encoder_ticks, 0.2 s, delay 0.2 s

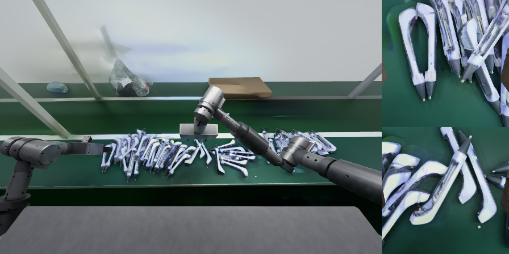R joints 151 -103 -116 -91 19 113 61, 490 -28 179, 43 2 -90, 0 -100 -2, 78. L joints 94 112 -85 -135 8 95 -11, 430 442 171, 53 2 -85, 0 -100 -2, 78. Torso joints 199. Base. Camera 84 1 695, 69 0 -73, 0 -100 0
3763,880,726,1016,2260,3333,2740,78,3121,3327,1078,507,2138,3131,1918,78,199,0,0,2048

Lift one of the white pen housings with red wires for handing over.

3722,759,789,1210,2036,3280,2907,78,3121,3327,1078,507,2138,3131,1918,78,199,0,0,2048
